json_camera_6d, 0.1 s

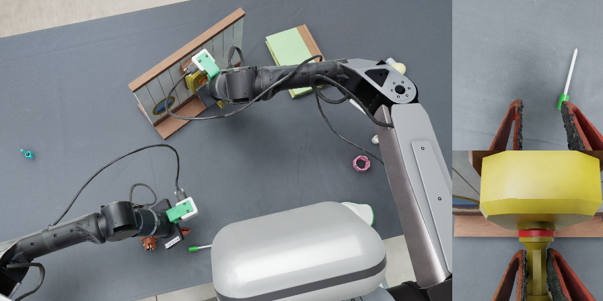R -36 -158 908, -31 -18 93, 78 -61 14, 14. L -108 189 911, 45 20 87, 43 81 -41, 29. Camera 1029, 0 -27 -96
{"right": {"position": [-0.036, -0.158, 0.908], "rotation": [-0.545, -0.772, -0.326, 0.780, -0.610, 0.142], "gripper": 0.014}, "left": {"position": [-0.108, 0.189, 0.911], "rotation": [0.783, -0.554, -0.282, 0.426, 0.809, -0.405], "gripper": 0.029}}

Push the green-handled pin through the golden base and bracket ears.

{"right": {"position": [-0.036, -0.158, 0.908], "rotation": [-0.545, -0.772, -0.327, 0.779, -0.610, 0.142], "gripper": 0.000}, "left": {"position": [-0.111, 0.244, 0.936], "rotation": [0.847, -0.378, -0.374, 0.264, 0.910, -0.320], "gripper": 0.030}}
